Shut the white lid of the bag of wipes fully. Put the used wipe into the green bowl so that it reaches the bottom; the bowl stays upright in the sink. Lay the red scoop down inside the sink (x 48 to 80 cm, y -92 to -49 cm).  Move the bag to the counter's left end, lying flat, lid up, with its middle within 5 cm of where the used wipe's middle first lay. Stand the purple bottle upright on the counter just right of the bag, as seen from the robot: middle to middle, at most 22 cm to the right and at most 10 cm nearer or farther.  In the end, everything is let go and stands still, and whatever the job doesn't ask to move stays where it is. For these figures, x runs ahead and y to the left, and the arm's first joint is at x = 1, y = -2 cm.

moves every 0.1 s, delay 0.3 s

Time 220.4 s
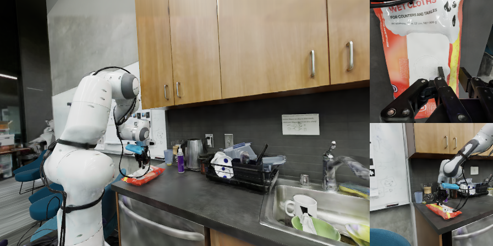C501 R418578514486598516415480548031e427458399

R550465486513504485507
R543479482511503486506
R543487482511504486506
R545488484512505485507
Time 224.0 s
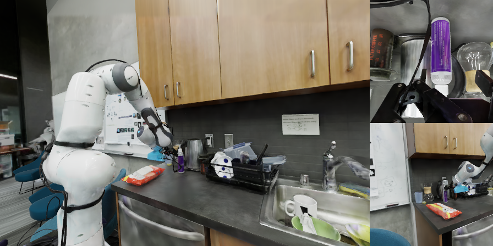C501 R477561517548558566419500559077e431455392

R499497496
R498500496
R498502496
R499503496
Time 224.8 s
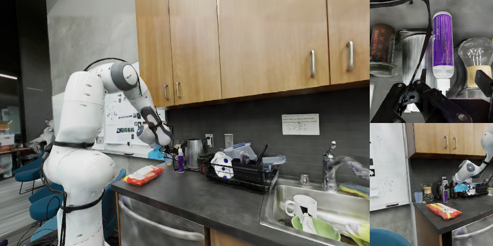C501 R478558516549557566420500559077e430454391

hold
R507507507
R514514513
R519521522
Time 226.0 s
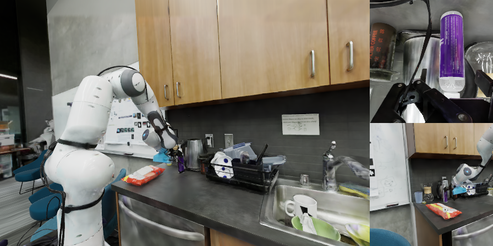C501 R486566523550557565420503559077e436460399

R506513519502500503500
R505511516502500503500
R504511516501500503500
R504511516501500503500
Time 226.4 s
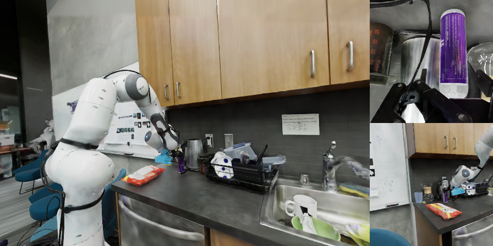C501 R488568526550557565420503559077e438462403

R505512517501500503500
R505513516
R504512514
R502510512
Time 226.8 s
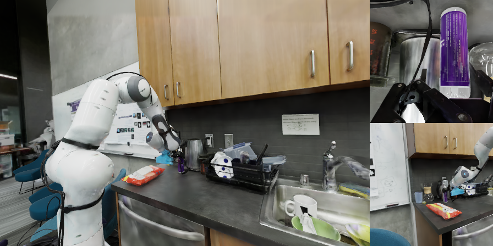C501 R489569528550557565420502559077e439464404

R501509511
R500508510
R500507509
R500506506
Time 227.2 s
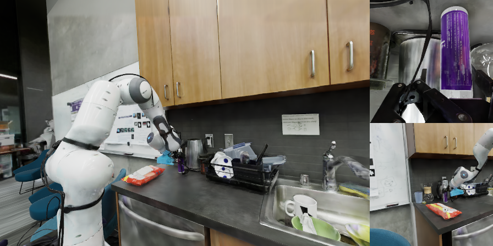C501 R490570529550557565420502560077e440465406

R499503503
hold
hold
R499498499
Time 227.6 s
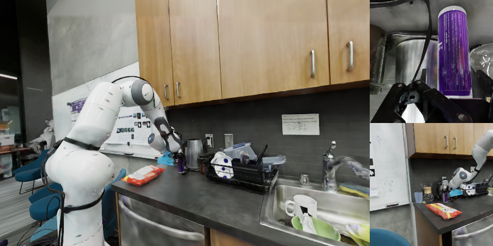C501 R490573531549557566420501560077e441467407

R499499498
R499499498
R499499498
R500499498
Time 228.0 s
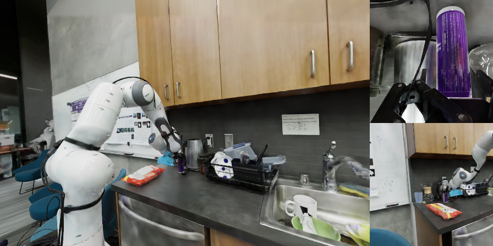C501 R490573532548558566420500559077e442467408

R500499498
R500499498
R500499498
R500499498500500500460
R499499498500500500460
R499499498500500500460
R499499498500500500460
R499499498500500500460
R500499498500500500460
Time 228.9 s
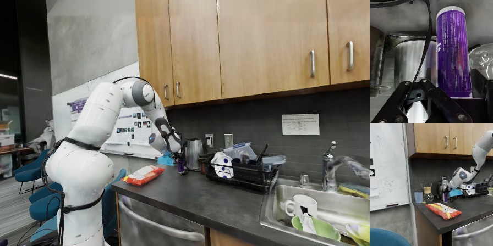C501 R490573532548557566419500559059e442467408

R500499498500500500460
R500499498500500500460
hold
hold
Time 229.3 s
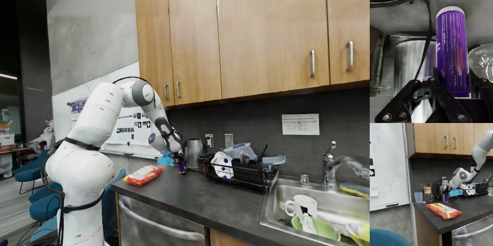C501 R490572532548557566419500559047e442467408

hold
hold
R493488494500503499490
R487477488500505499490
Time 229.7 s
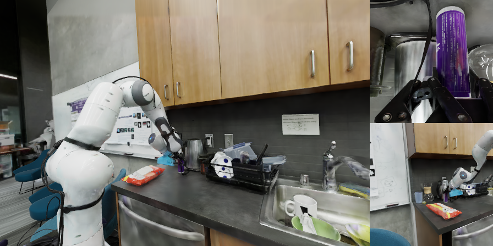C501 R490572531548558566419500559046e442466407

R477477478500509499490
R471480471500511498490
R467486465500513496490
R474492469499511496490
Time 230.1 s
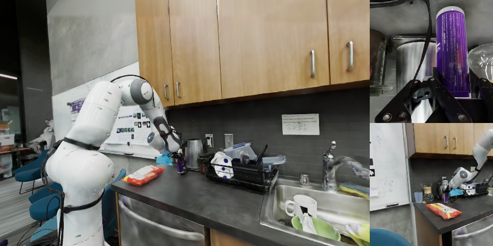C501 R488571529549559565421498561046e440465405

R475494467498512496490
R477493465498513496490
R474493463498514496490
R479492470499511496490
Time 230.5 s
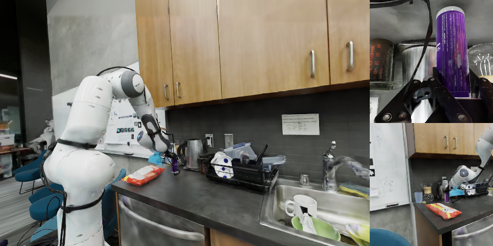C501 R477568520555558559428497570046e432458398

R477492469499511497490
R477492467499512497490
R475492466499513497490
R478492470499512497490
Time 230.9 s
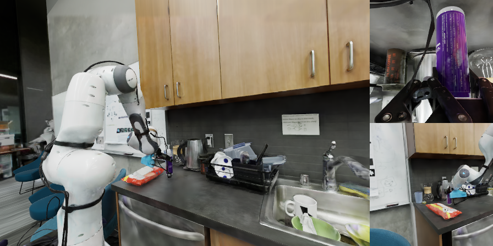C501 R469569511562558553436498577046e427455393

R480494474499511497490
R485495477499509498490
R488497481499509498490
R490497484500508498490
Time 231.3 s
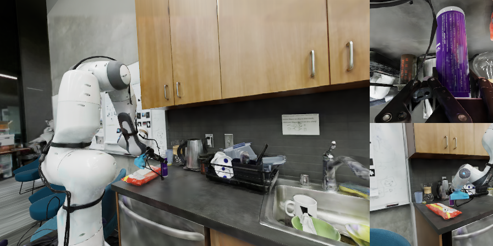C501 R462568503567558546444499583046e422452389

R492497488500507498490
R495499493500505499490
R498502496500504499490
R501504498500503499490
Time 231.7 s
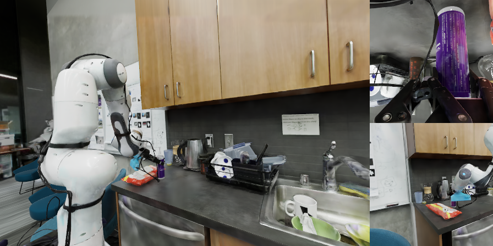C501 R457569497570558542449500586046e420451386

R501505500500503499490
R501507501500503498490
R501506503
R501504505
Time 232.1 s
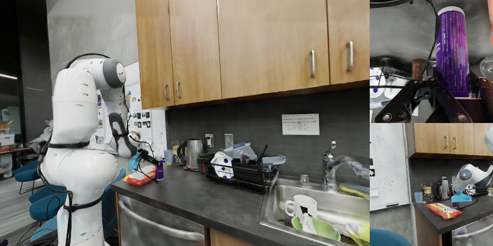C501 R456570496570558541450499587046e419451386

R501502506
R501501506
R501500507
R501500507
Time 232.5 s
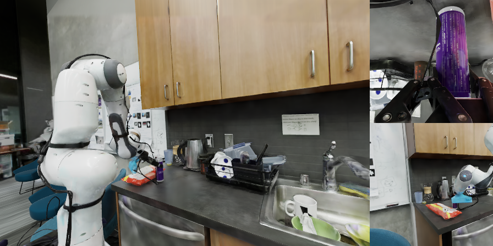C501 R456572495571558540452499588046e420452386

R500500507
R500500507
R501500506
R502501503
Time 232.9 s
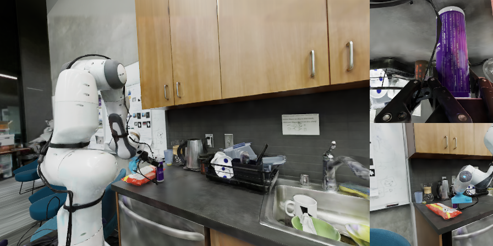C501 R456572495572557539452500588046e420452387

R502501501
hold
hold
hold
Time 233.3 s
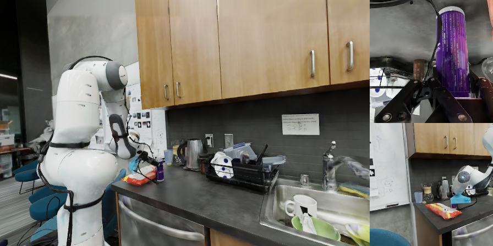C501 R456572497573557539452500588046e420452389

hold
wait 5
R500499499500500501530
R500499499500500501530
R500499499500500501530
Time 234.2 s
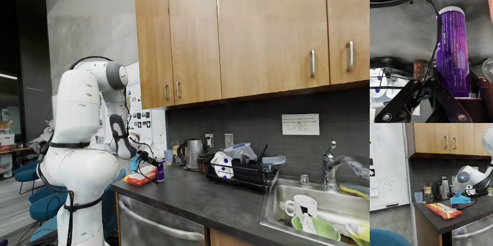C501 R457572497573557539453500588046e420452389

R499500498499499501522
R499502498499499501513
R499503497499499501505
R499503497
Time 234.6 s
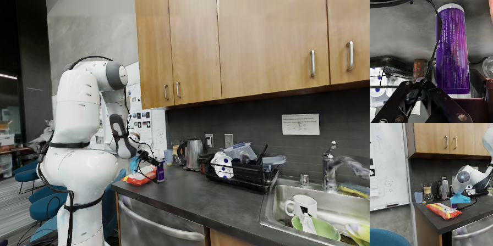C501 R457571497573556539453500588072e420452388

R499503497
R500503497
R500502497
R500501498
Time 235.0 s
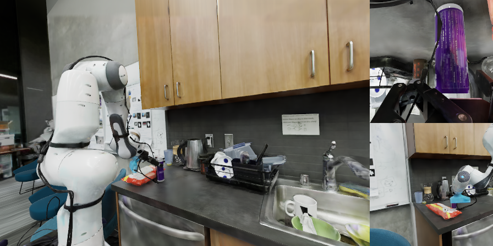C501 R456571497572557540452499588076e420452388

hold
hold
R494491492
R488484483
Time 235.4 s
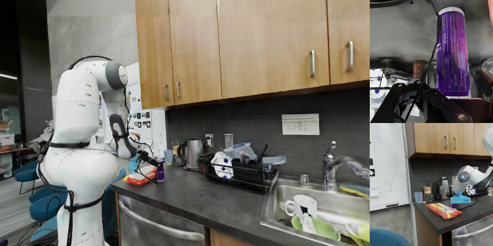C501 R456572496572557539452500588076e419452387

R479474472
R472466463
R467461458
R467459454
R470461455
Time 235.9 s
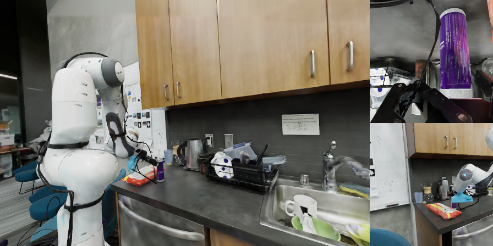C501 R453568491571558539452500588076e417450380

R473464457
R483475469
R492485480
R498493489
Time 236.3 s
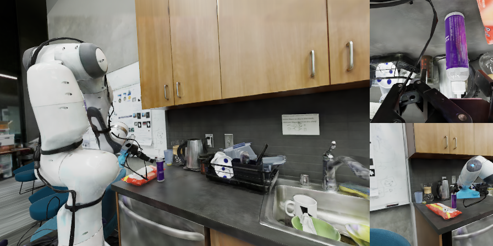C501 R443557480571559540452499587076e410448363

R500499494
R499501498
hold
hold
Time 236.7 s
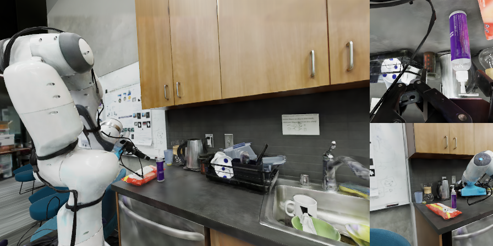C501 R441553475571558540451499587076e408449353

hold
R500500502
R500500503
R499500503
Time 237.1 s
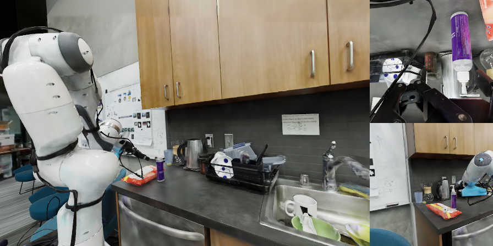C501 R441553474572557540452500588076e407449352

R499500503
R499500503
R499500503
R499501502
R500501502
hold
